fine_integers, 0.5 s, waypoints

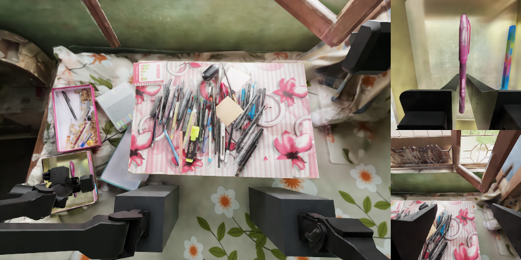R 353 -229 372, 76 1 -65, -1 -100 -2, 86. L 86 581 -125, 21 30 -93, 21 -94 -26, 7. Camera 147 60 634, 21 3 -98, 1 -100 -3
35268,-22885,37218,-28394,201,-13087,8600,8595,58110,-12461,-28193,-2536,-3520,720

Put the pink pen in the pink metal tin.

35271,-22914,37264,-28399,193,-13123,8600,8543,58075,-12449,-28290,-2624,-3547,2174
